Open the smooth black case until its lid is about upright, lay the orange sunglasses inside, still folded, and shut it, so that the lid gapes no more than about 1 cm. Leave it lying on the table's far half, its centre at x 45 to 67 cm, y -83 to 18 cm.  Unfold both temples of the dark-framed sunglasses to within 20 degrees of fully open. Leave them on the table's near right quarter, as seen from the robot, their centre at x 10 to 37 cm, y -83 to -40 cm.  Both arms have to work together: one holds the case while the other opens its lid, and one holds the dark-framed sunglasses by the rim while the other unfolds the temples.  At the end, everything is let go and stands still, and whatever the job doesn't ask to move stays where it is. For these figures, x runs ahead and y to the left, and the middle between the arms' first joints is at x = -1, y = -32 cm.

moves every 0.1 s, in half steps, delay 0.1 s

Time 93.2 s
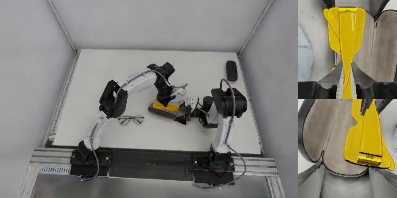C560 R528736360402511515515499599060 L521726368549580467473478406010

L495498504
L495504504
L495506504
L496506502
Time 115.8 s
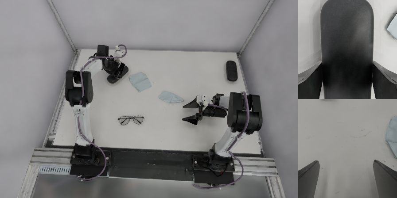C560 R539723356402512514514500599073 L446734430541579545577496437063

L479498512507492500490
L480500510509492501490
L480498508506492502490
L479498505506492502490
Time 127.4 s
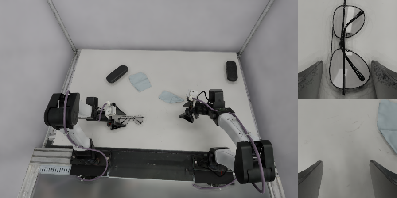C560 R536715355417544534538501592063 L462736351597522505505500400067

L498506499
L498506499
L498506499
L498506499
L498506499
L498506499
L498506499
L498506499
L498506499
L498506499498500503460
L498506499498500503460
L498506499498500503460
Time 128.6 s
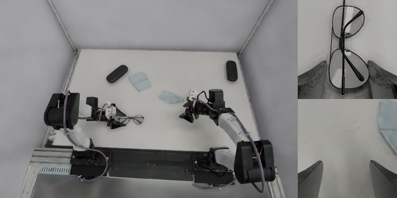C560 R536715355417544534538501592063 L462736351598521505505500400053

L497506500498498503460
L497506500498498503460
L498506499498498503460
L497506500
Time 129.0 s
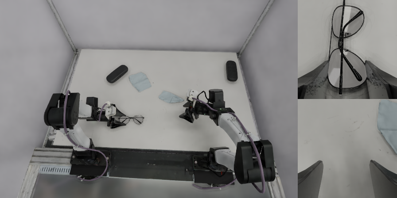C560 R536715355417544534538501592063 L462736351598521505505500400049

L497506500
L497506500
L497506500
L497506500
L497506500
L497506500
L497506500
L497506500
L497506500
L497506500
L497506500
L497506500
L509478501498502503490
L518450503498504503490
L519444504
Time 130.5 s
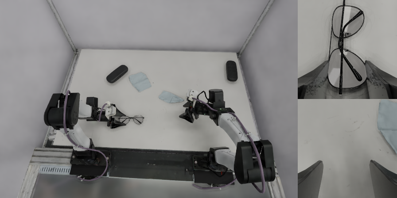C560 R536715355417544534538501592063 L462736351597522505505499400049

L545448510499510502490
L572454520501516491490
L593456525505522486490
L602454536510522483490
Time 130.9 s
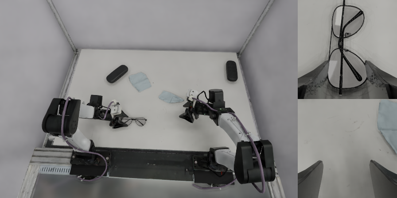C560 R536715355417544534538501592063 L467735349595531499502493400049

L603452545510522483490
L604450550513522482490
L607450553514522483490
L608450545513522482490
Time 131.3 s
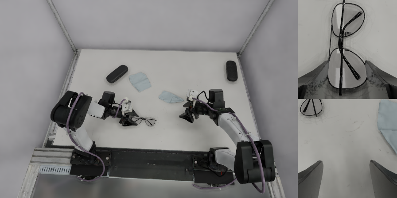C560 R536715355417544534538501592063 L479736350595530490492492401049

L607450540512524484490
L609450537510526483490
L609450534509526484490
L607450530507528483490
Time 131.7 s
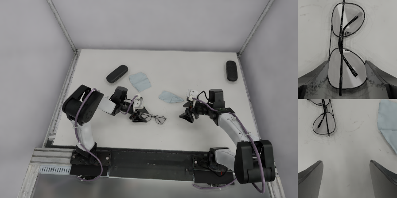C560 R536715355417544534538501592063 L495736356593530481483493402049

L607450525507528483490
L606452520504530484490
L603452518504530484490
L575452509502526484490
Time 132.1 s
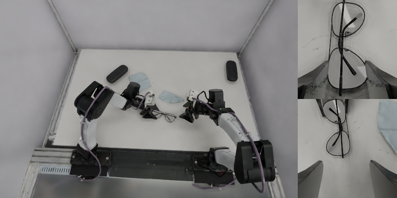C560 R536715355417544534538501592063 L509736360591530473474495404049

L556470504502522484490
L540486499502520484490
L538494498502520484490
L530494497502516487490
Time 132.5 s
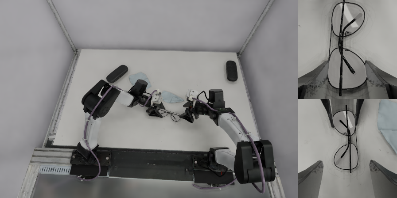C560 R536715355417544534538501592063 L517736362590529468468496405049

L520492490500514490490
R500510500 L512494487497510493490
R502520501 L511498488496510495490
R499526502 L511502488496510495490
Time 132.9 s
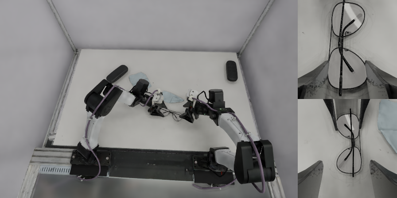C560 R536715355417544534538501592063 L518736363590527467466499406049

R500518507 L509502487495510496490
R499508512507500500500 L509502487495510496490
R499504514510500500500 L508504486495508496490
R499510512509500501500 L507506487495508496490
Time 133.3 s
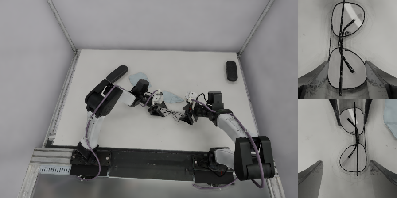C560 R536719354417546532538504592063 L519736363590526466465500406049

R499514512507500500500 L507510487494508498490
R499512512507500500500 L505512486494508498490
R498502513509500501500 L505510486494508498490
R498496513509500501500 L505510486496508499490
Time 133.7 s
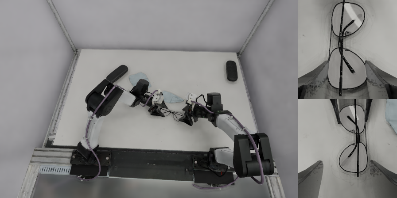C560 R536722354417546532538504592063 L519736363591525466464500407049

R499494512509500501500 L505510486496506499490
R500494510507500500500 L505510486496506499490
R499494509506500502500 L504510488496506499490
R499494509 L504510488496506499490
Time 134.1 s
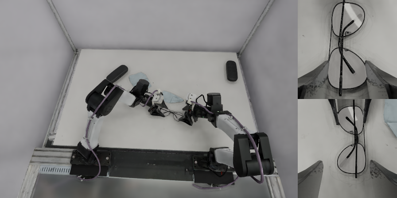C560 R536722354417545533538503592063 L519736363591524465464500407049

R500496507 L504512488496508499490
R499496504 L504512488496506499490
L504510488494506501490
L505510486494506501490
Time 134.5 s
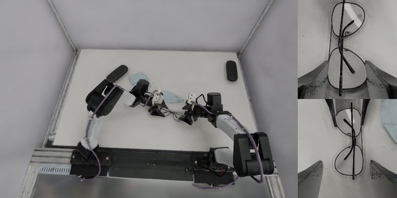C560 R536722355417544534538501593063 L519736363591524465464500407049

L504512488494506501490
L504510488496506499490
L504510488494506501490
R475506514503500507477 L504510488494506501490
R449512530505500514477 L504512488494506501490
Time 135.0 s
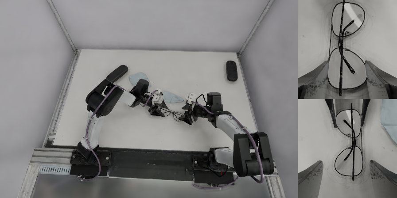C560 R535722355416543534538501593060 L519736363591524465464500407049

R439514537507500517484 L504510488496506499490
R436506548513502519480 L504510488496506499490
R444490561520506520481 L504512488494506501490
R447482563523508519486 L502512487494506501490
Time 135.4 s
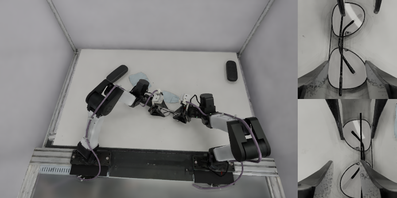C560 R527727356412538529534507594029 L519736363591524465464500407049

R455482559520508517500 L502512487494506501490
R471478548518508513500 L504510488494506501490
R478484541517508510495 L502510487494506501490
R482488536515508506495 L502512487494506501490
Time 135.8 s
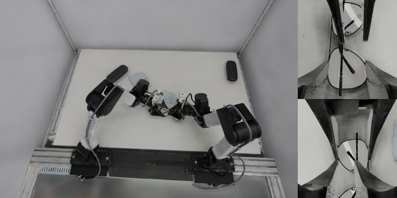C560 R520728361410530531534506594022 L519736363591524465464500407049

R482496532513508502500 L504510488494506501490
R485500528512508501500 L504510488497506500490
R486498529512508501500 L504510488494506501490
R488500531510508503500 L504510488497506500490
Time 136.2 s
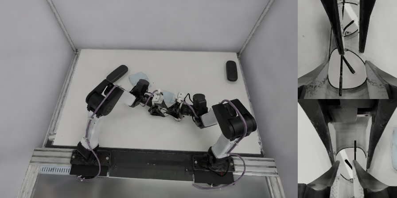C560 R518728362409527531534505594018 L519736363591524465464500407049

R488502531509508501500 L504510488497506500490
R491496530509508501500 L504510488497506500490
R492490529512508501500 L504510488497506500490
R495484528512508501500 L504510488497506500490
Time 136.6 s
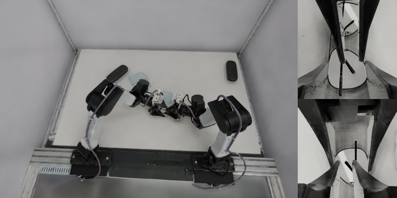C560 R516731363409526531534505594018 L519736363591524465464500407049

R497486528510508500500 L504510488497506500490
R499490526508508499500 L504510488497506500490
R500490524508508499500 L504510488497506500490
R498490523508506499500 L504510488497506500490
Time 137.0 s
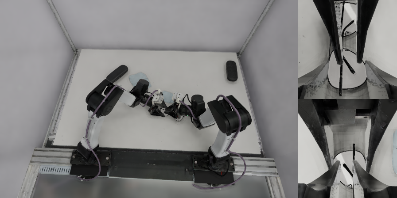C560 R516730364409525533535504594018 L519736363591524465464500407049

R497490518507504500500 L504510488497506500490
R498492513 L504510488497506500490
R498496506 L504510488497506500490
L504510488497506500490
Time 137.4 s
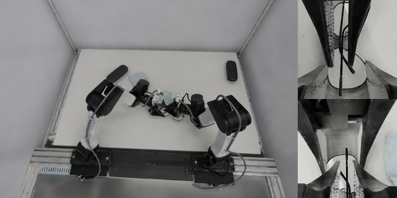C560 R516729366410524536537500593018 L519736363591524465464500407049

L504510488497506500490
L504510488497506500490
L504510488497506500490
R501506498 L504510488497506500490
R501514498 L504510488497506500490
R500518497 L504510488497506500490
R500520497 L504510488497506500490
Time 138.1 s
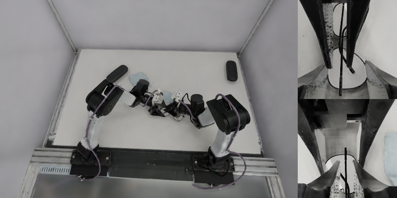C560 R516730366410525536537501593018 L519736363591524465464500407049

R501516498 L504510488497506500490
R501514498 L504510488497506500490
R501510498 L504510488497506500490
R500504497 L504510488497506500490
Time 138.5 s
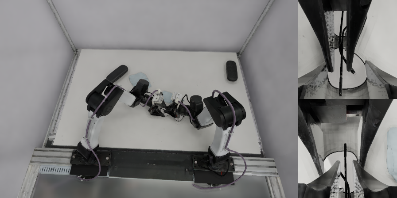C560 R516733367410525536537501593018 L519736363591524465464500407049

L504510488497506500490
R501498496 L504510488497506500490
R501500496500500500482 L504510488497506500490
R502500494498500499482 L504510488497506500490
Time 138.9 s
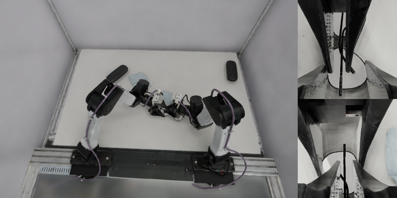C560 R515733367410524536537500593014 L519736363591524465464500407049

R502502494498500499490 L504510488497506500490
R504502498 L504510488497506500490
R504502498 L504510488497506500490
R504502498 L504510488497506500490
R502498497495502489498 L504510488497506500490
R502496497491502479498 L504510488497506500490
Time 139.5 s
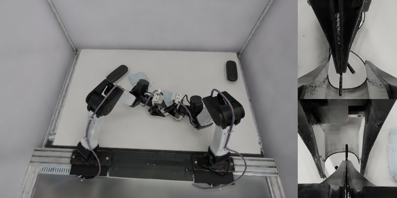C560 R515733366409524535536501593002 L519736363591524465464500407049

R502494497487500471498 L504510488497506500490
R502492501485500467498 L503510490497506500490
R499492504486498465498 L500510493497504500490
R499492504486498465498 L500510493497504500490
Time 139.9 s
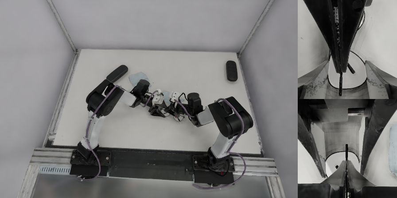C560 R515733366414537535538501592002 L520736362590524464463500407049

R498492503486498465498 L500510493497504500490
R498490503487496463498 L500510493497504500490
R499492504493496473498 L500510493
R500494503497496483498 L500510493
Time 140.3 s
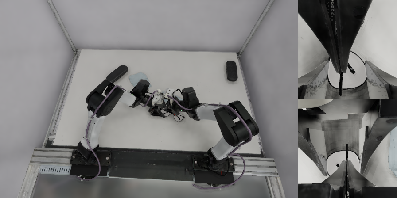C560 R515732366422554531539503592002 L520736362590524465464500407049

R500496503501496491498 L500510493
R500494503504494495498 L500510493
R502496504504494495498 L500510493
R500496503504494495498 L500510493
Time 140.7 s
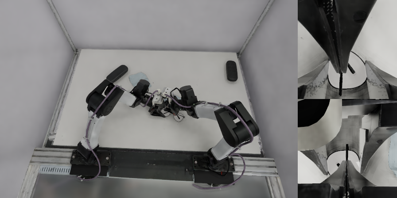C560 R515732366424557531539503592002 L520736362590524465464500407049

R500496503502496497498 L500510493
R502496504 L500510493
R502496504 L500510493
R500496503 L500510493
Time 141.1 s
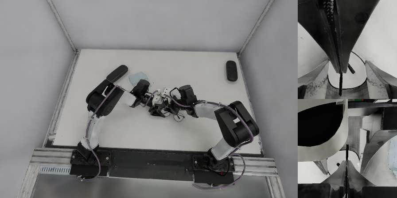C560 R515732366424558530538502593002 L520736362590524465464500407049

R500496503 L500510493497504500490
R500496503 L500510493
R500496503 L500510493497504500490
R499496502 L500510493496504502490
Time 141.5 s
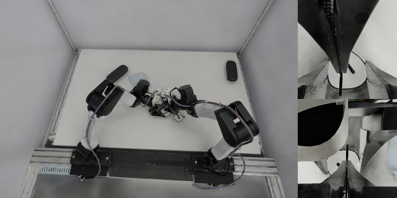C560 R515732366424559529537502593002 L520736362590524465463500407049

R497496500 L500510493496504502490
R497496500 L500510493496504502490
R497496500502498501514 L500510493496504502490
R497496500502498501510 L500510493496504502490
R497498500500500503508 L500510493496504502490
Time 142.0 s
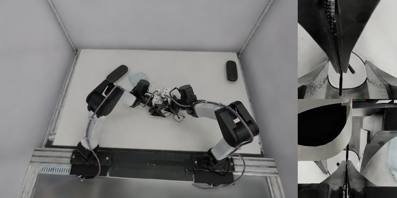C560 R515732366424559529536500593008 L520736362590524465463500407049

L500510493496504502490
R497500498495504504500 L500510493496504502490
R497500498495504504500 L500510493496504502490
R497500498495504504500 L500510493496504502490
R519474491496504505500 L500510493496504502490
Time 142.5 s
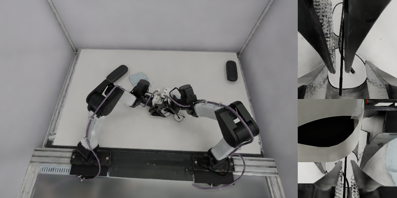C560 R515731366424559529535499594012 L520736362590524464463500407049

R538450485498502506500 L500510493496504502490
R564432472502502511500 L500510493
R582432458502500514500 L500510493
R586462439501496516500 L500510493
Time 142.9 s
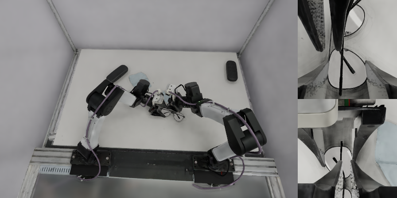C560 R520721367422552534539497592012 L520736362590524464463500407049

R584494420496492516500 L500510493
R577512417494488518500 L500510493
R558542419494488518494 L499510492
R538560426497486518494 L500510493
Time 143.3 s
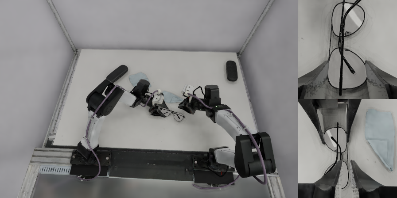C560 R534713362419543539542496591011 L520736362590524464463500407049

R519574430496486516500 L500510493
R511562447499488514500 L500510493
R506540467506490512500 L500510493
R500536480507490507500 L500510493
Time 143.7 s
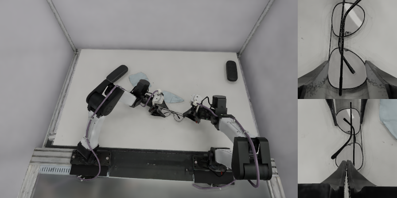C560 R539721353415538536540502592003 L520736362590524464463500407049

R496538485504492505500 L499510492
R495540486500494503500 L500510493
R498540486 L500510493
R497536488 L500510493
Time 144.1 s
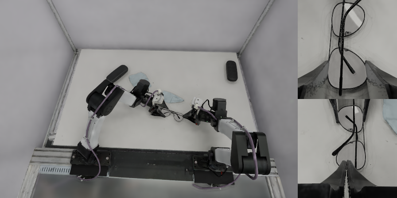C560 R539725352413535536538500593003 L520736362590524464463500407049

R497536488 L500510493
R496536485 L500510493
R496534485 L500510493
R497528483 L500510493
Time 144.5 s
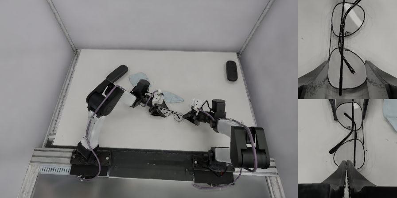C560 R539727353413534536538499593003 L520736362590524464463500407049

R497522483494498501500 L500510493
R497520480493498503500 L500510493
R495520479492496501500 L500510493
R496522478492498501500 L500510493
